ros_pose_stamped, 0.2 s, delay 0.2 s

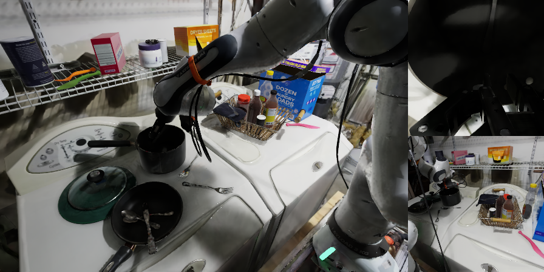R 626 302 104, 36 35 -87, -71 70 -1, 26. Camera 13 526 557, 64 -50 -58, -60 -80 3
pose: {position: {x: 0.6262, y: 0.3015, z: 0.1037}, orientation: {x: -0.374, y: 0.891, z: 0.095, w: 0.239}}
gripper: {position: 0.0262}

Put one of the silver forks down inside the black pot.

pose: {position: {x: 0.5635, y: 0.2880, z: 0.1462}, orientation: {x: -0.370, y: 0.909, z: 0.073, w: 0.177}}
gripper: {position: 0.0264}
